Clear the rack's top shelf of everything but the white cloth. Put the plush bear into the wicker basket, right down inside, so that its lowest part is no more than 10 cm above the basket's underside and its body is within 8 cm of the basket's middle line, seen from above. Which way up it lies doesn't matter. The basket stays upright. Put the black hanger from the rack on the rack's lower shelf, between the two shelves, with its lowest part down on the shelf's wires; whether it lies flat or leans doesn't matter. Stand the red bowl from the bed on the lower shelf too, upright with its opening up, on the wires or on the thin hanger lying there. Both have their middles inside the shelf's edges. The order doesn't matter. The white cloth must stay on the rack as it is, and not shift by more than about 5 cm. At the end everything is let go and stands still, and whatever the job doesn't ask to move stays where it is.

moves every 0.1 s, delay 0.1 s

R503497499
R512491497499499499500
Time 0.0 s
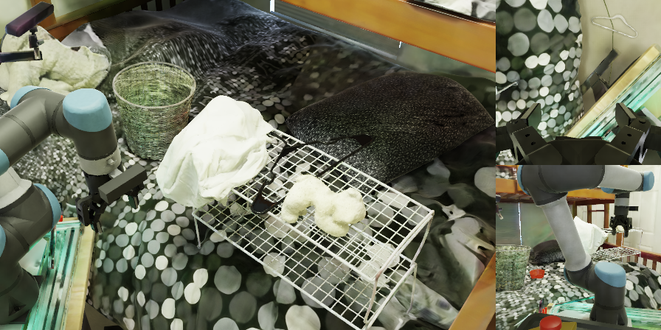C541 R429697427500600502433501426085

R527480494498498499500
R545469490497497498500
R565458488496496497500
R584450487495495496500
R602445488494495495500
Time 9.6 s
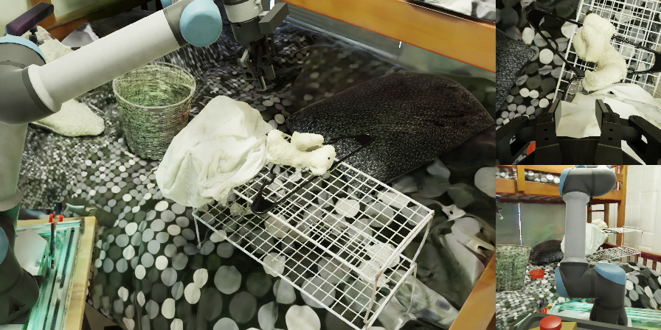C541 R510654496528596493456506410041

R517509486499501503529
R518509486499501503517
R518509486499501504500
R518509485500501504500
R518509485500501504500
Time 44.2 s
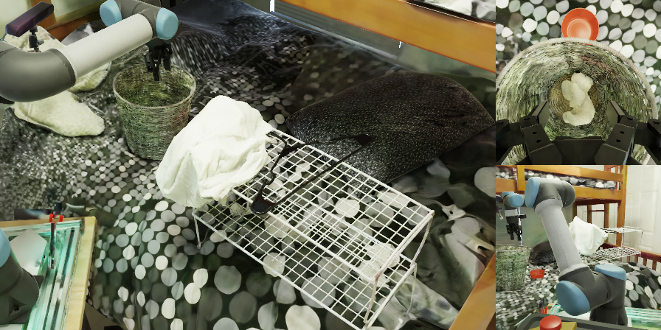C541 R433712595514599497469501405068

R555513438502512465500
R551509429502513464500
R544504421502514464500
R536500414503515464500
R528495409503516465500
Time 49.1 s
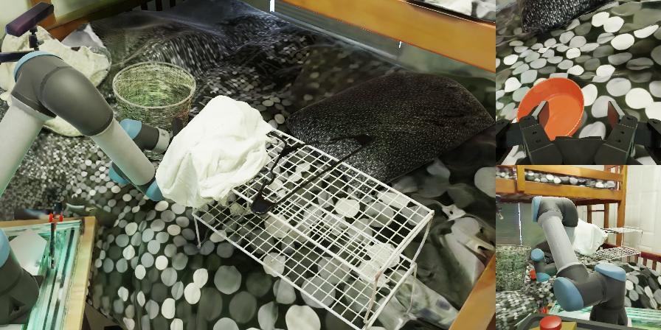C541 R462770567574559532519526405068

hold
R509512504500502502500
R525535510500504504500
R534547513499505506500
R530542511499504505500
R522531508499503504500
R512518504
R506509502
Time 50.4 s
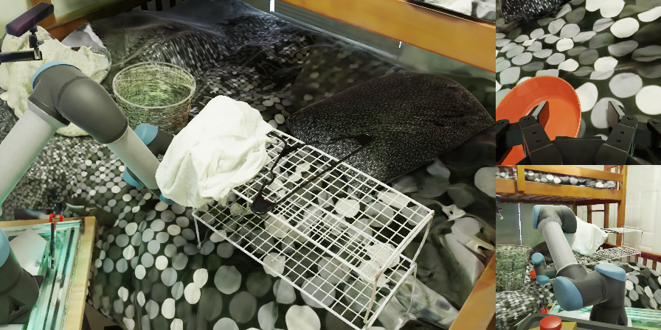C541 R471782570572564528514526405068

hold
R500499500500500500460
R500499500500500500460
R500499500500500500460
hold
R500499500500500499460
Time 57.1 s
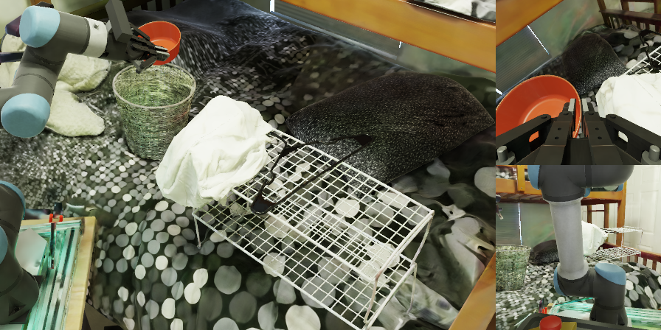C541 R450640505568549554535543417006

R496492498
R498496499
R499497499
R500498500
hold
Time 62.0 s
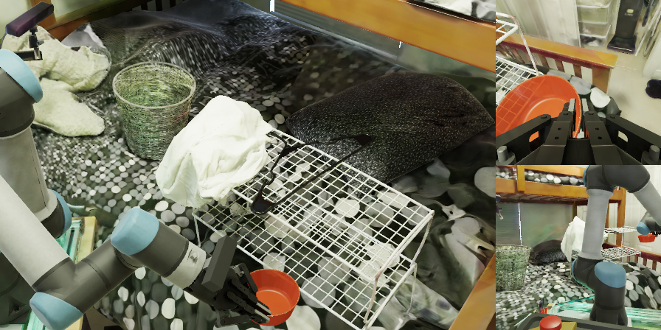C541 R510704374576564489476511403006

R599557554513483494494
R599567565514482494494
R577556554511486495494
R575563562512485496494
R565562561511486496494
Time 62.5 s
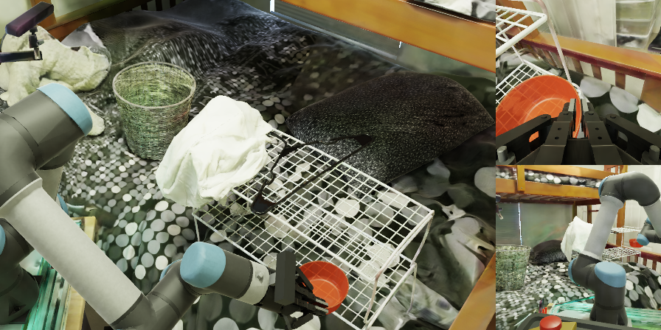C541 R539721390579560510494525403006

R552553554509488497494
R537539541507491498494
R522524527504495499494
R512512515502497499494
R507505508
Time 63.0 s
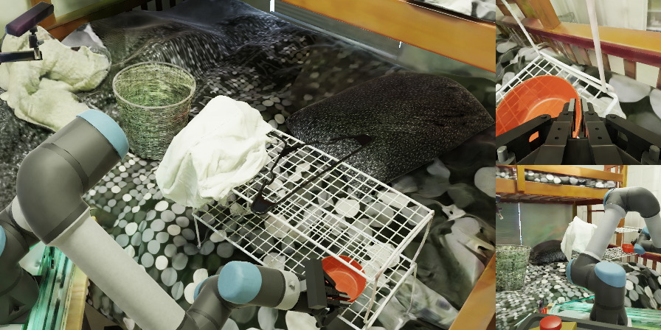C541 R553736404579557524505533406006

R504501505
R503500503
R502499503
R501499502
hold
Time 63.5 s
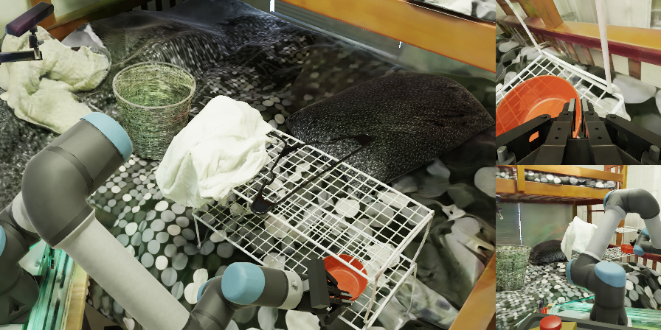C541 R554736405579556525506533406006

hold
hold
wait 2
R499500499500500500526
R499500499500500500526
R499500499500500500526
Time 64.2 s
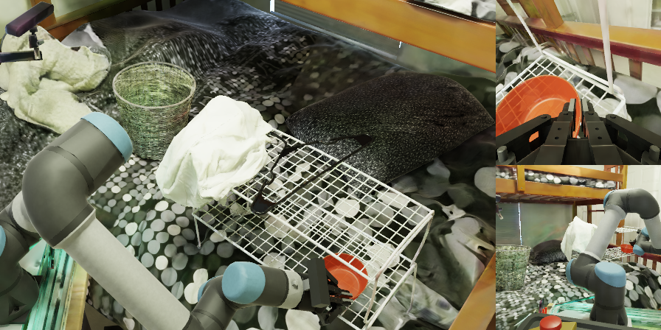C541 R554736405579556525506533406006

R499500499500500500526
R500500499500500500515
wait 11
R498496498
R494488494499499502500
R486475487497497504500
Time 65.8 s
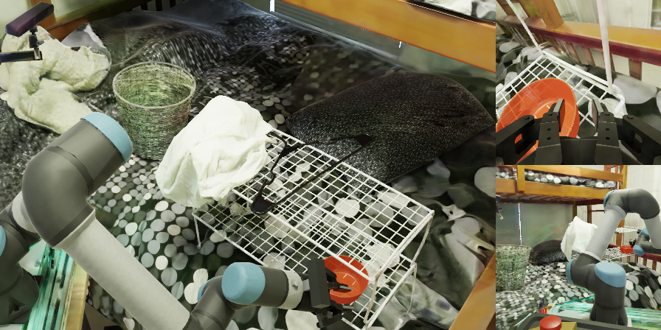C541 R554736405579556525506533406032

R476461481495495506500
R465448476493493508500
R452437474493491509500
R441429475493490510500
R431426479493489510500
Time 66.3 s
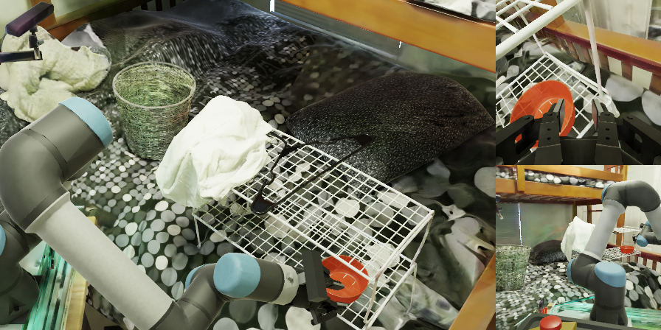C541 R547724399574562526509529405032

R425427485494488510500
R423431491495488509500
R426439497496489508500
R435450501497490506500
R449464503498493504500
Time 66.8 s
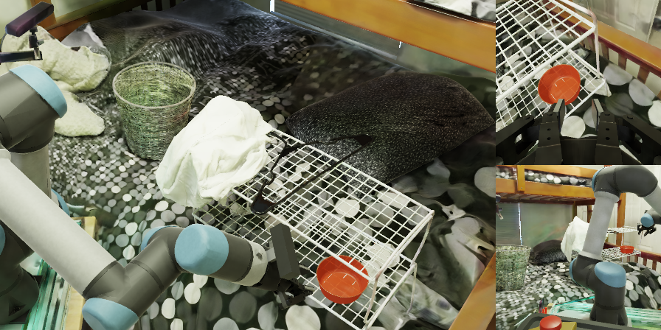C541 R526702394564570530518524405032

R466477503499495503500
R479488503500497502500
R489494502
R494498502
R497500501
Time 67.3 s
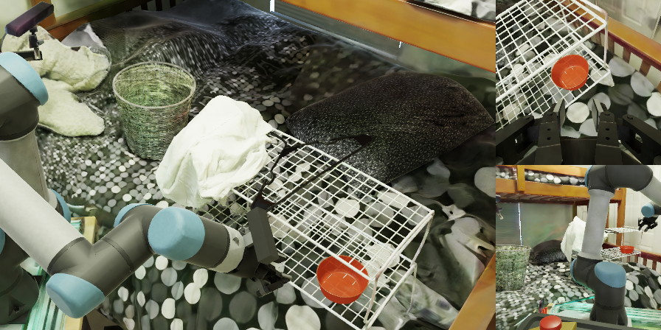C541 R516695394561573532522523405032

R498501501
hold
hold
hold
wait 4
R504499510497497501500
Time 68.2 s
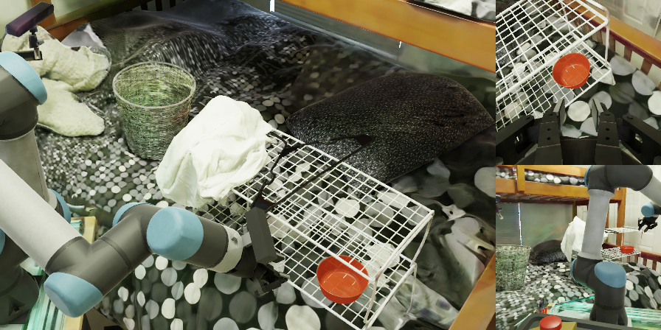C541 R515695394560573533523524406032

R510496537492489505500
R516491575483477511500
R516485613475465516500
R512487600478469514500
R504482615475464515500
R495480613475464514500
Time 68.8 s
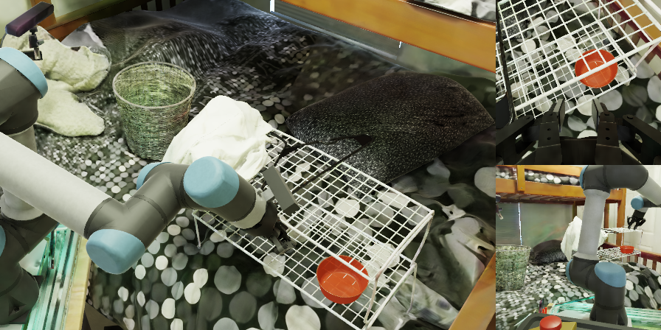C541 R519692418543585531544510411032

R491481599478467512500
R491485573483476509500
R493490546489484506500
R496495526494491503500
R499498513497495502500
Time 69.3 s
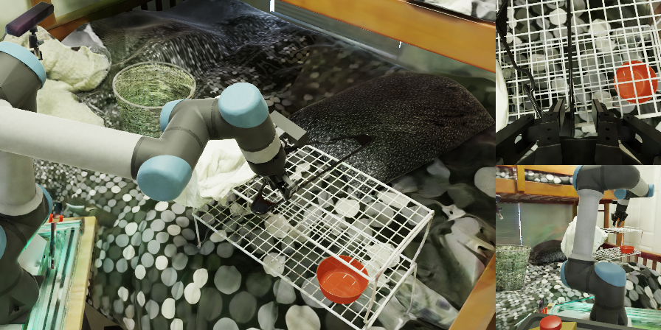C541 R517687441527593524565501424032

R500500507
R501500504
R501501502
hold
hold
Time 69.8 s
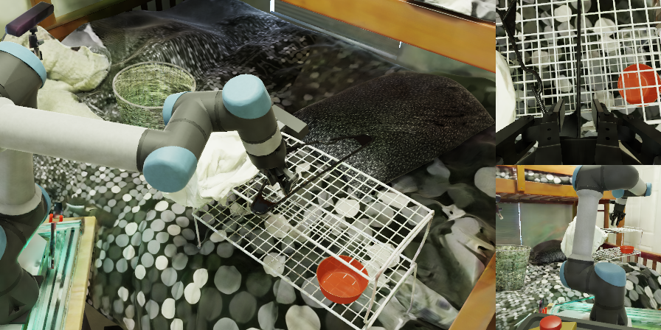C541 R517687443525594523568500426032

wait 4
R502504501
R503507502
R503508502
R504511503
R504512503
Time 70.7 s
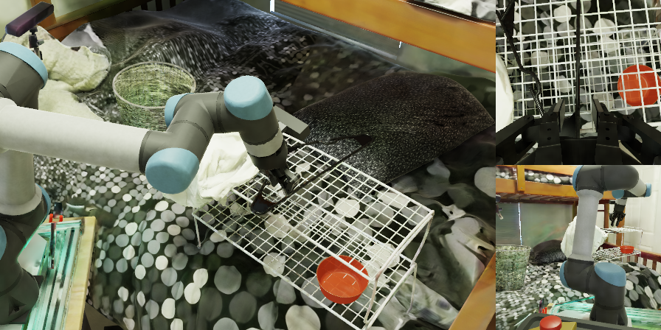C541 R518688443525594523568500426032

R504513504
R504513504
R504512504
R503511503
R503511503
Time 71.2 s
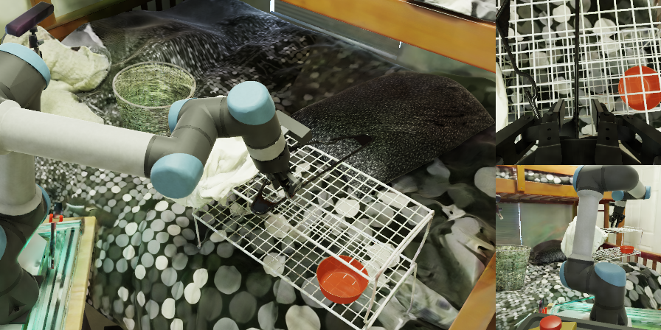C541 R519691444525594523568500426032

R503510503
R502509503
R502508503
R501507503
R501507502
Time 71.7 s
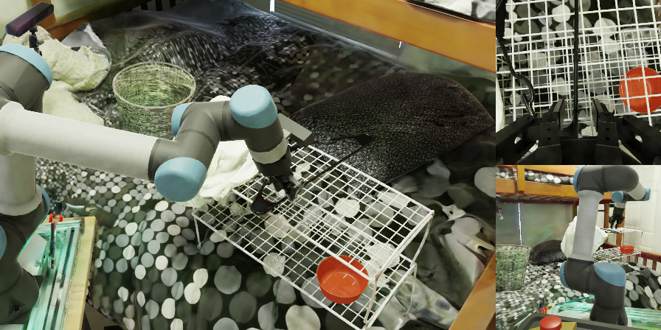C541 R520693445525594523568500426032

R501507502500499500500
R501507502
R501507502
R501506502
R501506502
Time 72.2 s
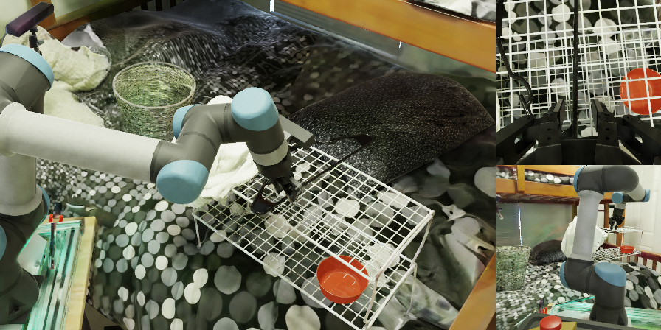C541 R521694445525594523568500427032

R501506502
R501506503
R500506503
R500506503
R500506502
